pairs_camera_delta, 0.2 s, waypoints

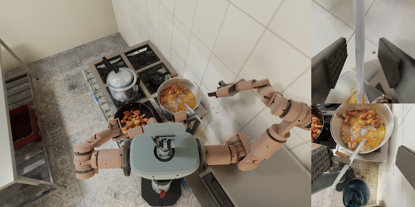R 382 -77 1111, -38 7 92, 81 -46 37, 82. L 303 95 1302, 92 -27 27, 15 91 39, 38. Camera 1391, -2 -51 -86

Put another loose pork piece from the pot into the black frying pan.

R: position x=+0 y=+0 z=+0 | L: position x=+3 y=-2 z=-1 rotation rx=+0.2 ry=+0.0 rz=+0.0 grip=-38
